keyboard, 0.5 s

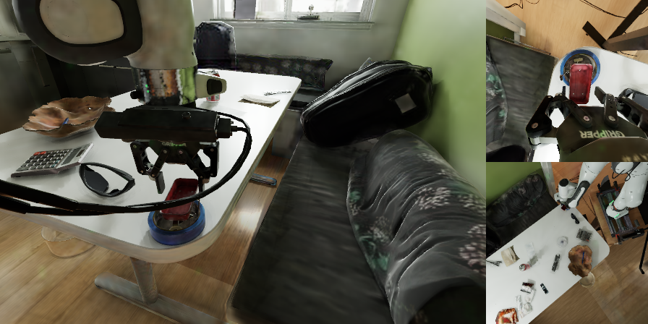R -104 272 347, 1 100 -1, -100 1 5, 72. Camera 317, 2 51 86, 100 -3 0

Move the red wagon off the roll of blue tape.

> d1
